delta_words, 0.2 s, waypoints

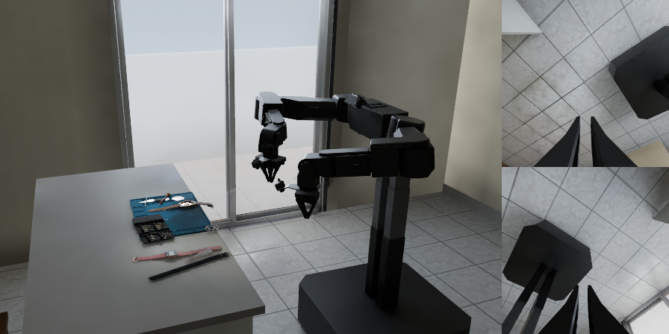R 74 701 1785, 1 100 0, -80 0 59, 9. L 181 700 1475, 1 100 0, 28 0 96, 10. Base. Camera 805, 0 34 94, 100 0 0

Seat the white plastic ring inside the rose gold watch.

R right 0 tipaway 0 open 1 L right 0 open 1 B510500500
